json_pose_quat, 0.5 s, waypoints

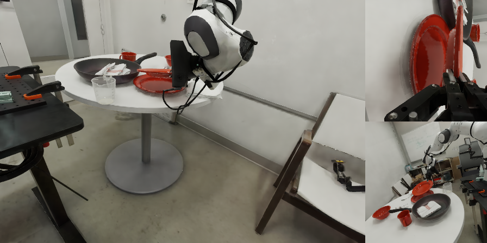R 547 -298 118, 20 86 -48, 28 41 87, 6. Camera 15 -763 336, 69 50 -52, 64 -76 11
{"arm": {"position": [0.547, -0.298, 0.118], "rotation": [0.012, 0.174, 0.841, 0.512], "gripper": 0.006}}

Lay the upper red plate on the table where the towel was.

{"arm": {"position": [0.550, -0.233, 0.207], "rotation": [0.022, 0.173, 0.821, 0.543], "gripper": 0.000}}
